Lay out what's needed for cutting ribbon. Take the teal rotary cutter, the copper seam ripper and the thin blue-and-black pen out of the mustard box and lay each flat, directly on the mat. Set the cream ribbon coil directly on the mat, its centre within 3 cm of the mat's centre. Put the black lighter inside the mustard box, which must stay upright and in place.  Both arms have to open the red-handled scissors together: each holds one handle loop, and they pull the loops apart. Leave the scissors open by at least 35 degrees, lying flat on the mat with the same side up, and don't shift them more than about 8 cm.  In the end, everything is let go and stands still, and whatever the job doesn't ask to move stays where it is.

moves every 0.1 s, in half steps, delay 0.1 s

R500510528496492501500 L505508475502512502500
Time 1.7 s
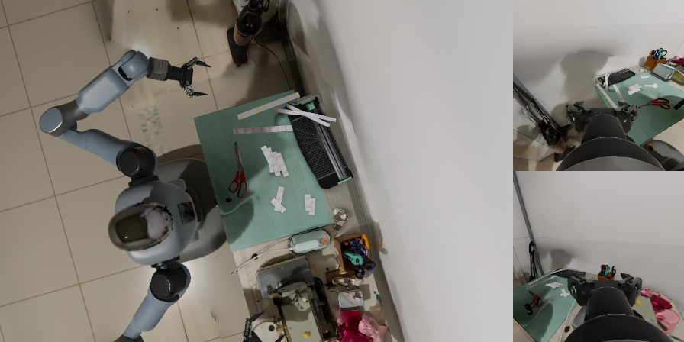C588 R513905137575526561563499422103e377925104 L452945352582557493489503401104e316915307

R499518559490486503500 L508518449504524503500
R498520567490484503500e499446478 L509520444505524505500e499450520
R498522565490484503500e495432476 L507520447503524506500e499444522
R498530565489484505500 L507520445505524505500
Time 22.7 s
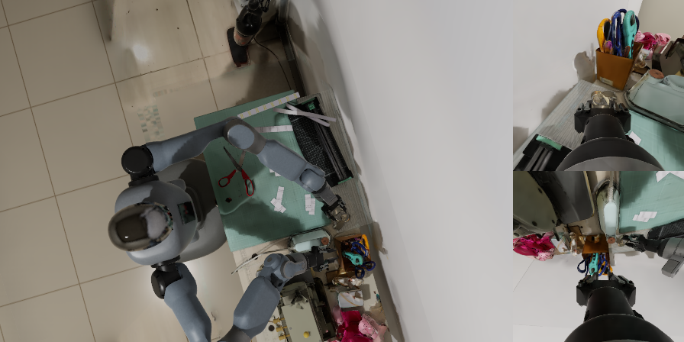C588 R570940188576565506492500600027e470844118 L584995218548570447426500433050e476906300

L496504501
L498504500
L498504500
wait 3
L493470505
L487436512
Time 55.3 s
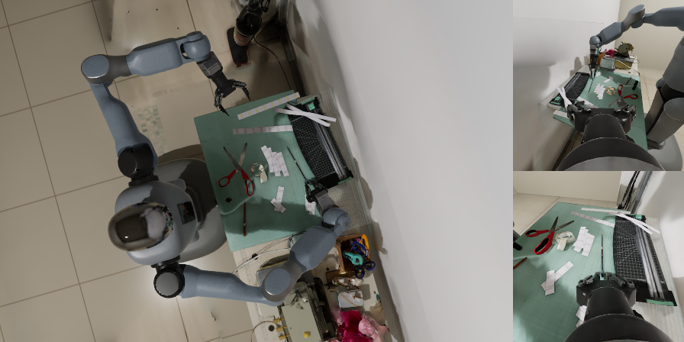C588 R547996257472583548587500550018e509892163 L479951325548558434419500441100e356903351

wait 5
R500470500499498496500
R502438498497496494500
R512418480488492483500
R514422466481486476500
R514430454478484472500
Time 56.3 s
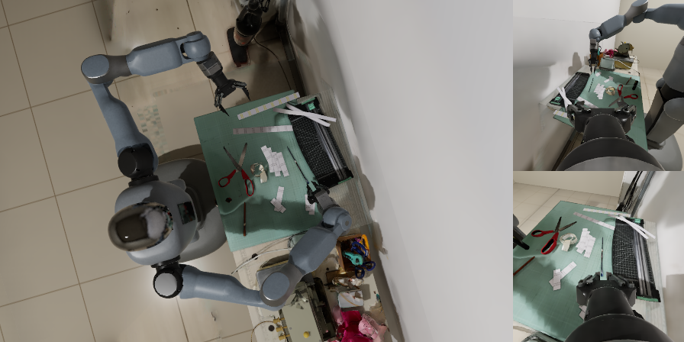C588 R549983253478589540584496555018e508882161 L479951325548558434419500441100e356903351

R517438441479484474500
R518442435479484474506
R518442437479484474506
R517442439479484474508
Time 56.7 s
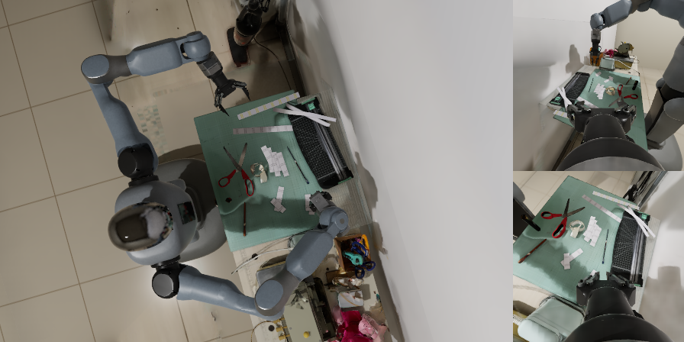C588 R553971241492597524575490565023e504868158 L479951325548558434419500441100e356903351

R518442437478486472505
R520444433478486472506
R520446435479484474500
R520448433479484474505
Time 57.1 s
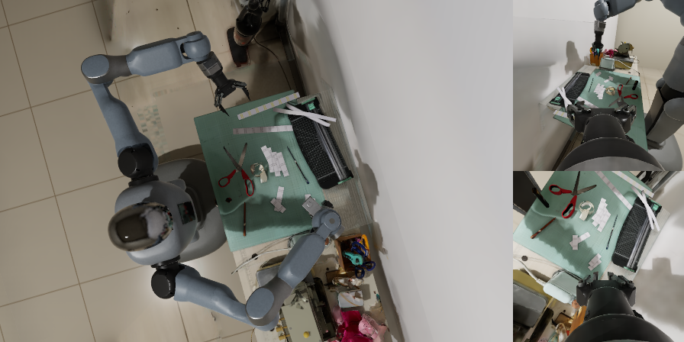C588 R558960228509599509566487574030e499856154 L479951325548558434419500441100e356903351

R518448431477484475500
R520450431479486474506e470464468
R520454431479486474500e469470466
R518460433481486476500
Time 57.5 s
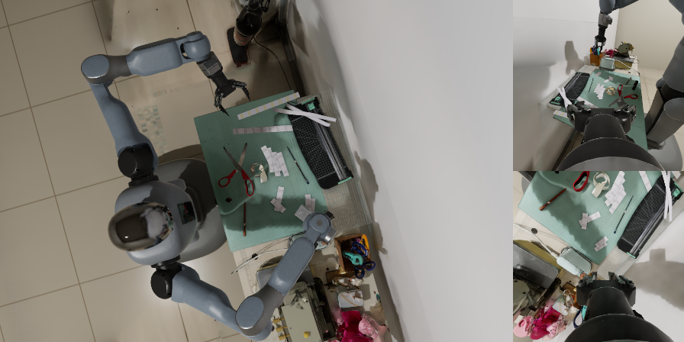C588 R563950214528596495555489583035e493847149 L479951325548558434419500441100e356903351

R516462437481486478500
R510474454486490486500
R513476456486490484500
R519472445483488480500
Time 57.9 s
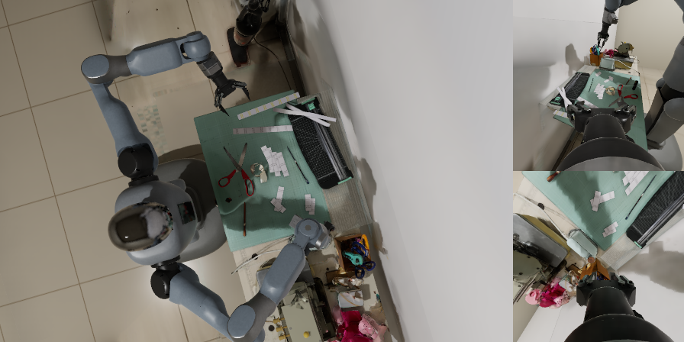C588 R567944203541590486546492588036e487843144 L479951325548558434419500441100e356903351

R512478454488490485500
R517492456488490485500
R526500452486490482500
R522506453486492484500
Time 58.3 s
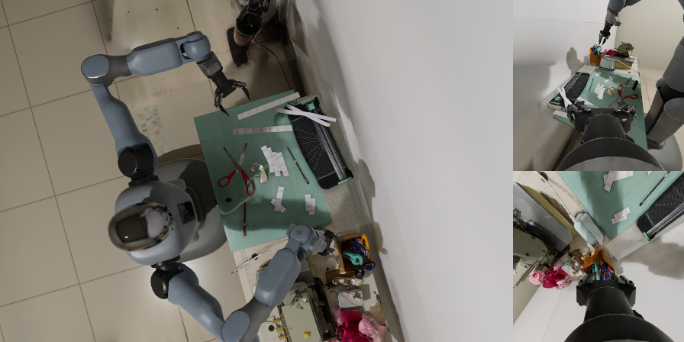C588 R571941193554582481539496592036e484840141 L479951325548558434419500441100e356903351

R518510465491492489500
R515514476495494493500e502510488
R514516480495498495500
R510516485496498497500
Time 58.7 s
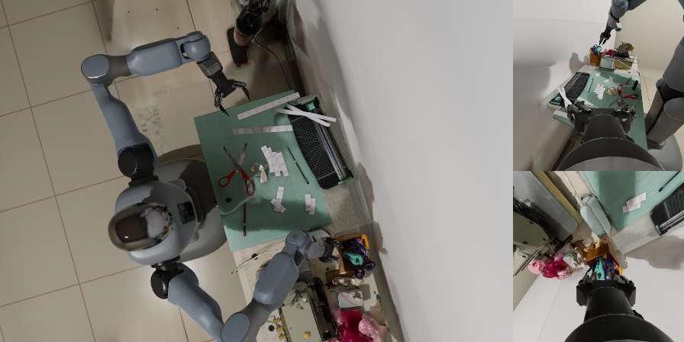C588 R575943187560577479535499594036e484841139 L479951325548558434419500441100e356903351

R509512489498498496500
R507508491498498496500
R505508491
R505508491498498498500
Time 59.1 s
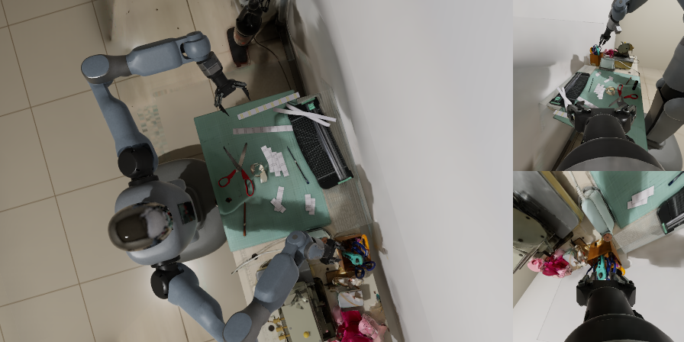C588 R577944185561576478534500594036e485842139 L479951325548558434419500441100e356903351

R507508493
R507508491500498498500
R505506493
R501504496
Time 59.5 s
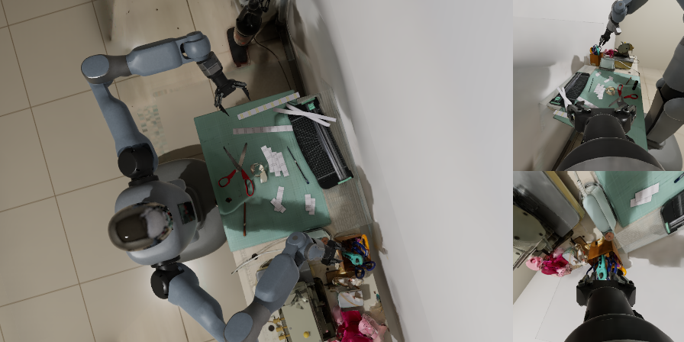C588 R578946184563575478533501595036e485842139 L479951325548558434419500441100e356903351

hold
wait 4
R512528497495506493500
R523554493490512485500
R521572493488512485500
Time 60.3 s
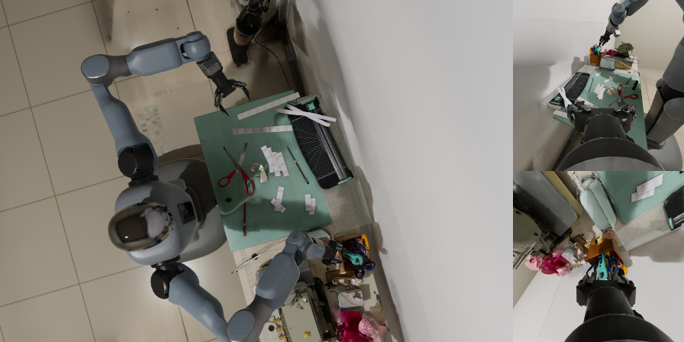C588 R581951184566570473536501593036e488844142 L479951325548558434419500441100e356903351

R513542494493508493500
R515532492496504497500
R523526491497504494500
R521534491496504497500
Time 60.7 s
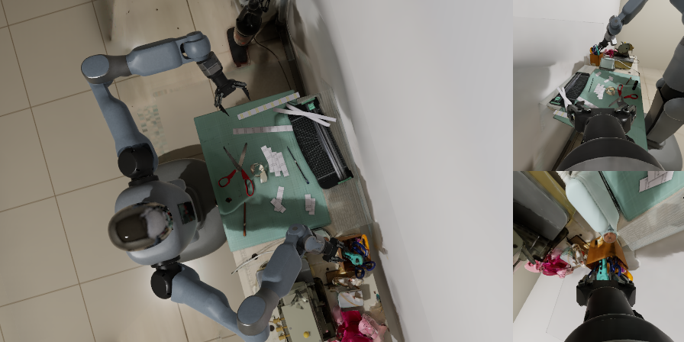C588 R584959182568566468541502591036e494849149 L479951325548558434419500441100e356903351

R515522494498504496500
R516512496
R515512494
R515510494
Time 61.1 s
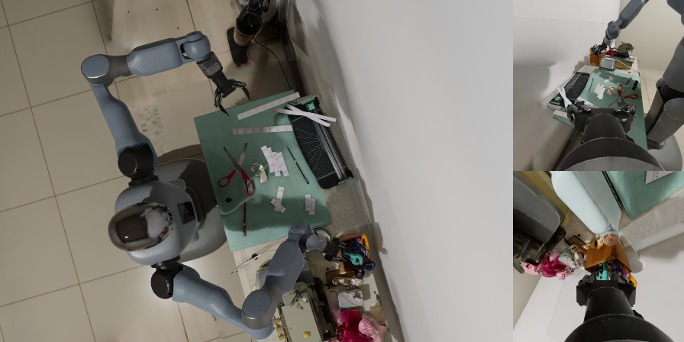C588 R587963181569564466542503591036e497853152 L479951325548558434419500441100e356903351

R511508495
R510504497e505512491
R508504497e505514491
R507506495
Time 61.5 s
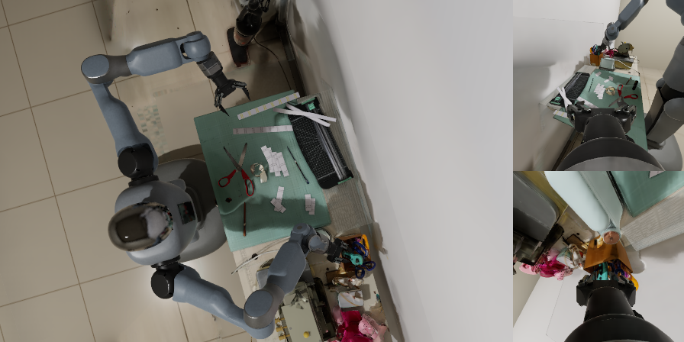C588 R589964180569564466542503591036e498855151 L479951325548558434419500441100e356903351

R508506497
R508504497
R506502499500500500464
R502500500500500500463
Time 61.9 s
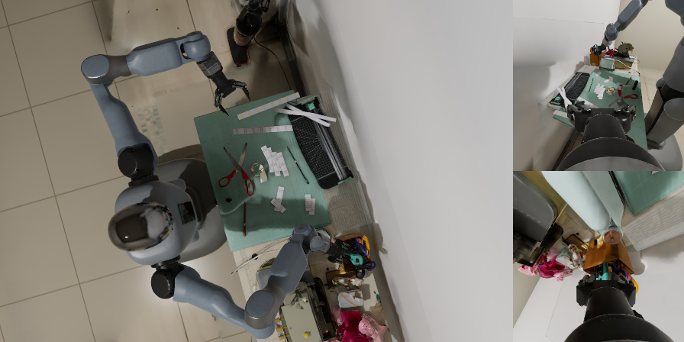C588 R590965180569564466542503591033e498856151 L479951325548558434419500441100e356903351

R502500498500500500468
R502500498500500500468
R502500498500500500468
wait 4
R502476500
R502452500
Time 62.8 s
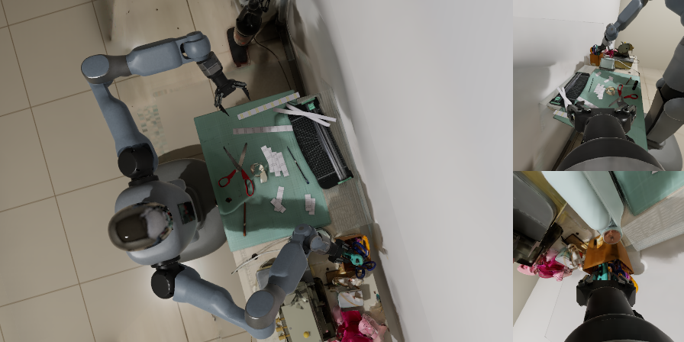C588 R590965179568565466542503591033e497854150 L479951325548558434419500441100e356903351

R506420503
R507406507
R507398507
R505398507
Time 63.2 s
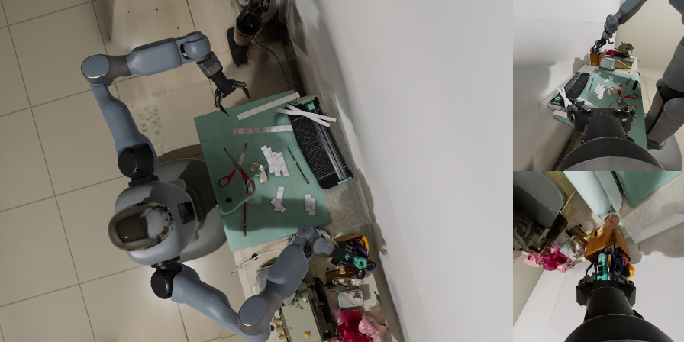C588 R591948179568565466542503591033e493848148 L479951325548558434419500441100e356903351

R505398507
R507398507
R505434505
R502474504
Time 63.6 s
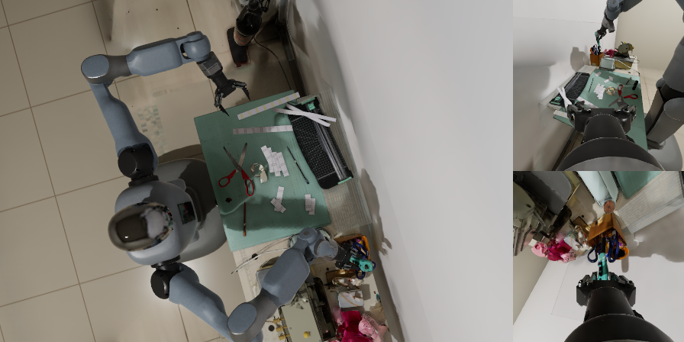C588 R592931180569564466542503591033e487842146 L479951325548558434419500441100e356903351

hold
hold
R496500502
R496500502
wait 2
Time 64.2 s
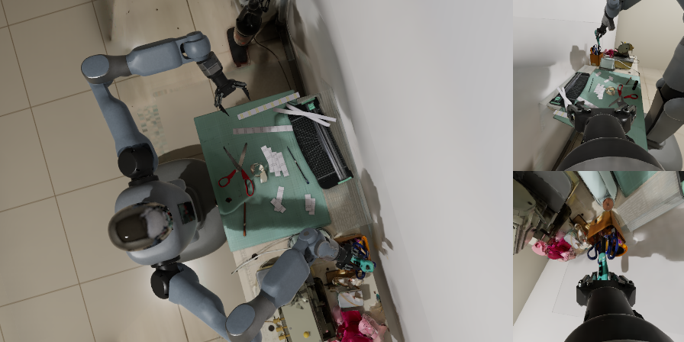C588 R592931180569564466542503591033e486841145 L479951325548558434419500441100e356903351

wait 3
R474500517503498510490
R448504533506498519490
R448500535508498519490
R448504533508498519490
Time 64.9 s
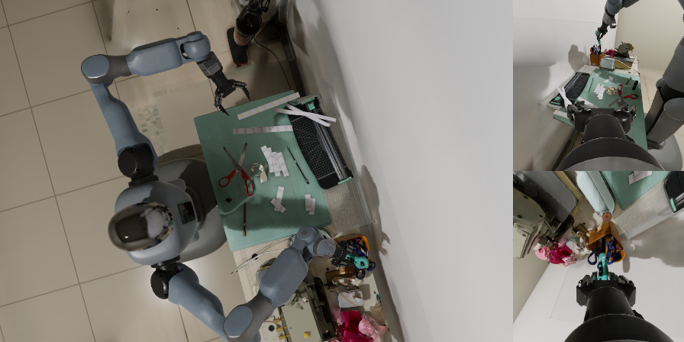C588 R584932185562573469541504591033e485840144 L479951325548558434419500441100e356903351

R442508534509498523490
R438506538509496523490
R467502522506498513490
R466510520506498513490
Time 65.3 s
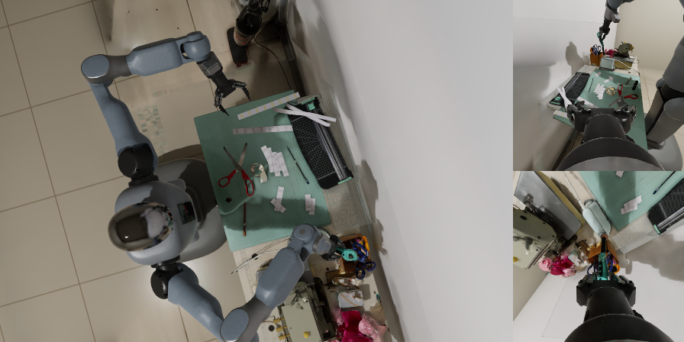C588 R573933191551582475538505592033e484839143 L479951325548558434419500441100e356903351

R449520525508498519490
R440524532511498523490
R464516519506498515490
R468522516506498513490
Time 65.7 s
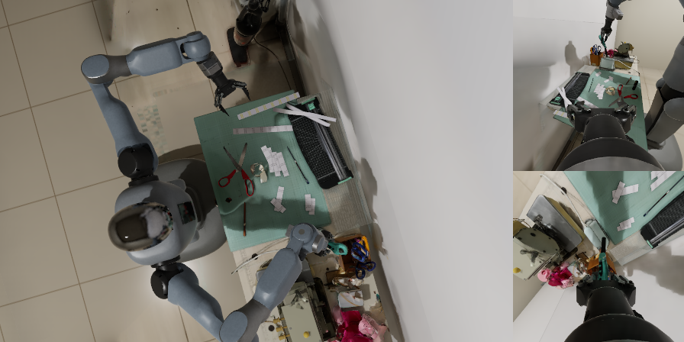C588 R563937196540589480536504593033e484840142 L479951325548558434419500441100e356903351

R452534520506498519490e503500506
R443542525509498525490e505502507
R468524516506498513490
R473530511506498513490
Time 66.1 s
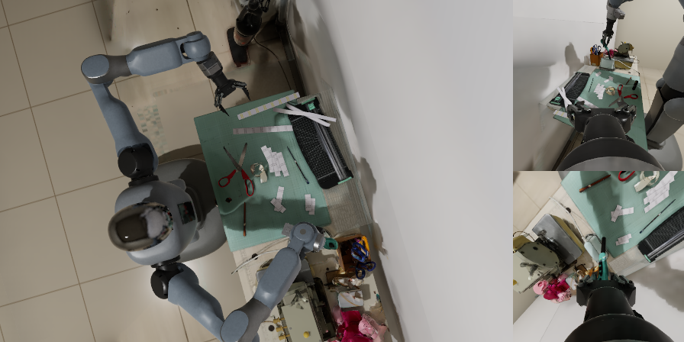C588 R554943200528595485535504594033e485841142 L479951325548558434419500441100e356903351

R458544517507498521490
R448554521509498525490
R473530511506500513490
R473532509506500513490
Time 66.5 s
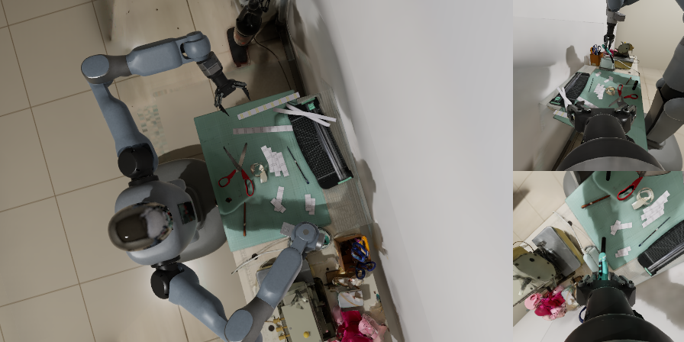C588 R546950203516598490533505594033e487844142 L479951325548558434419500441100e356903351

R460544517509498521490e513514504
R450556518509498525490e519522506
R475534509506500513490
R471534512506498515490
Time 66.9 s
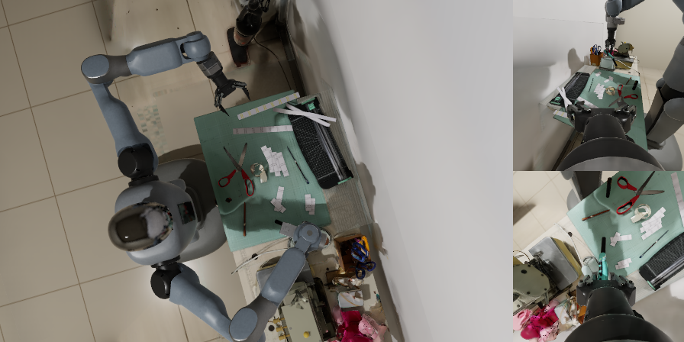C588 R538958206503600495531504595033e490847142 L479951325548558434419500441100e356903351

R460542517509498521490
R450556518509498525490
R473534511506500513490
R475536511506500513490
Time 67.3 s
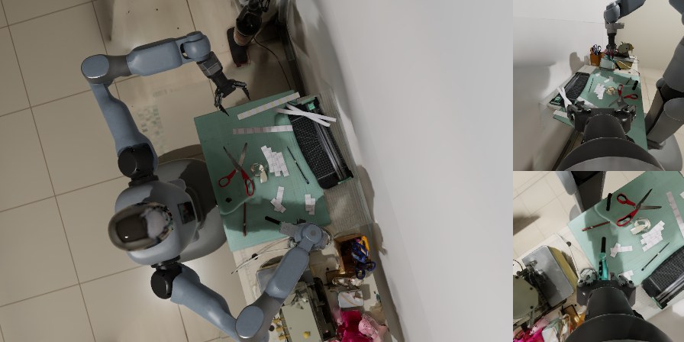C588 R530966209489599500529504596033e494852143 L479951325548558434419500441100e356903351

R466546516511498521490
R454562516511498527490
R464564515509500525490
R471566514509500523490
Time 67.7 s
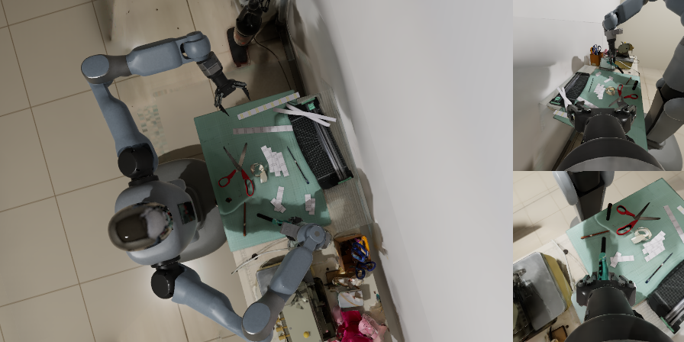C588 R522976212473596506527501596033e498859144 L479951325548558434419500441100e356903351

R477564511509500521490
R487540506506500513490
R495534505503500508490
R497534506503500506490e514542498
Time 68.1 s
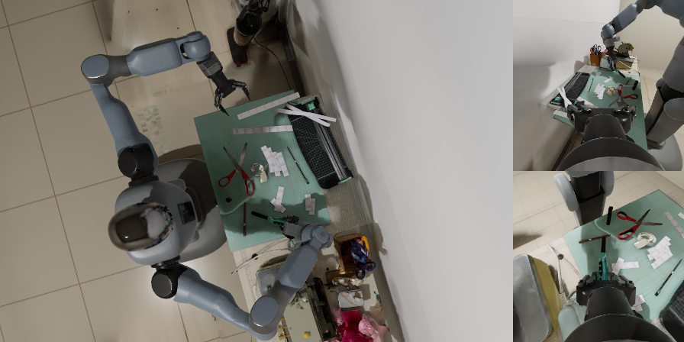C588 R519985214464593510526500597033e502868145 L479951325548558434419500441100e356903351

R493538505503500508490e514546496
R494528503503500506490
R498520500
R500518502
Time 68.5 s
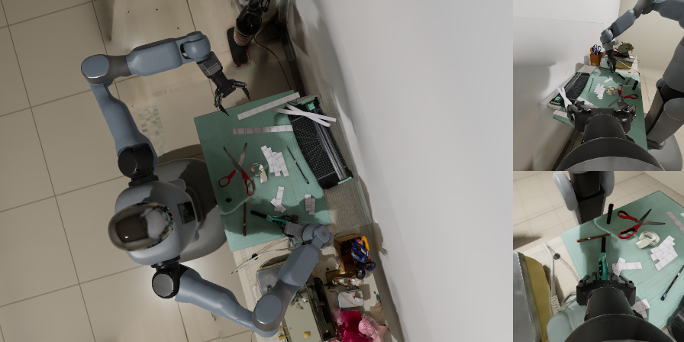C588 R518991214460591511526500597033e503874145 L479951325548558434419500441100e356903351

R498518502e503524496
R498516502e503526492
R498512502
R500510500
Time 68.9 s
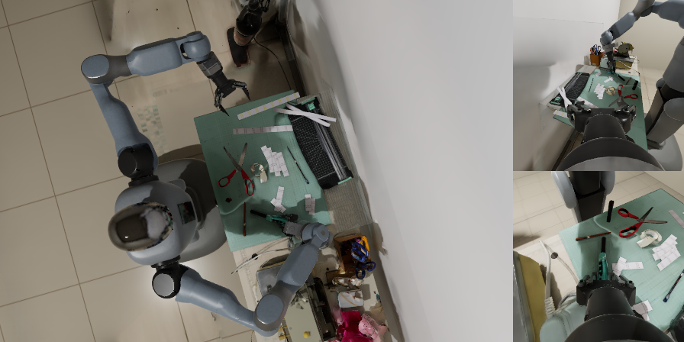C588 R517994215460591511525500597033e504877145 L479951325548558434419500441100e356903351

R500510500
R498512500
R500510500
R500506500500502502520e501514494
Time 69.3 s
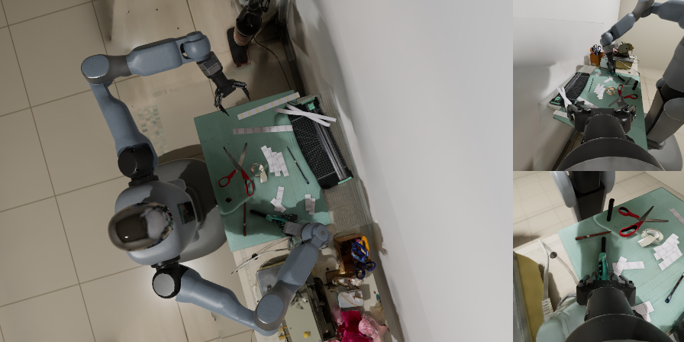C588 R517995215460591511525500597033e504878145 L479951325548558434419500441100e356903351

R500504502500502502520e501514494
R500504500500502500518
R500502498500500500506
hold
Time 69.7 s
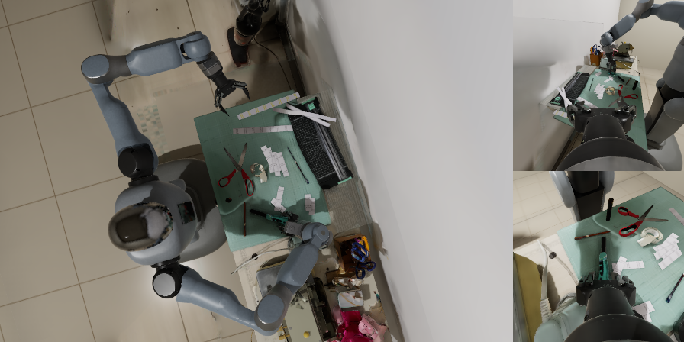C588 R517996215460591511526500597051e504879144 L479951325548558434419500441100e356903351

hold
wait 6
R502464500
R502428500
R495398509498498488500
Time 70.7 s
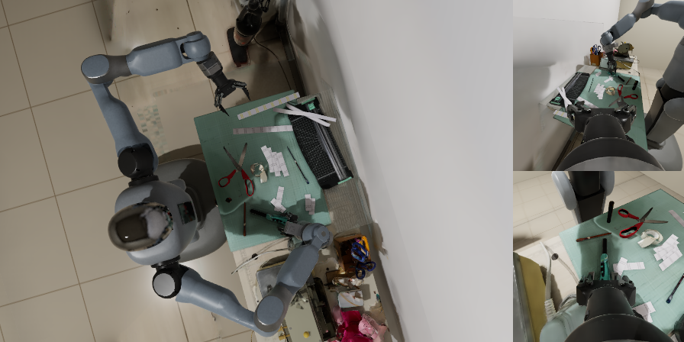C588 R517989214459591511526500596051e502875142 L479951325548558434419500441100e356903351

R481390512495496478500
R444402523497492476500
R419422532497492476500
R409458532496492482494
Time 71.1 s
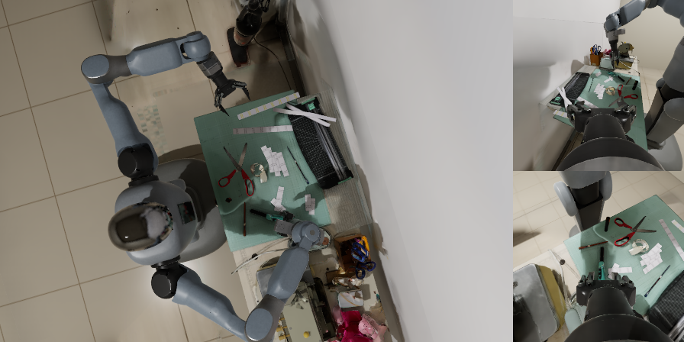C588 R510971218474596507526499597051e497863138 L479951325548558434419500441100e356903351

R417482531496492484494
R423496526496494486500
R448496517499494490500
R450496516499494490500
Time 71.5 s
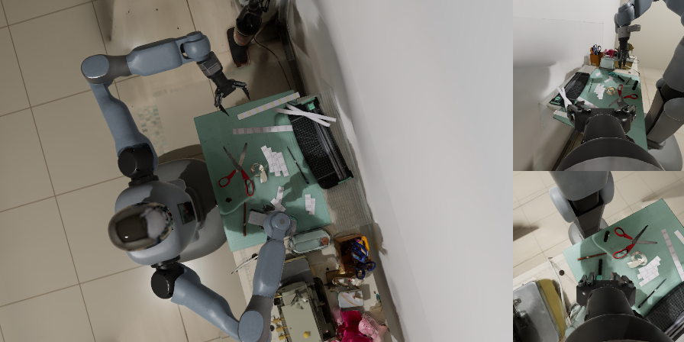C588 R496968223483598505522499598046e494856140 L479951325548558434419500441100e356903351

R440498524496496486500
R425498530496494486500
R448498517497494492500
R450498516499496490494
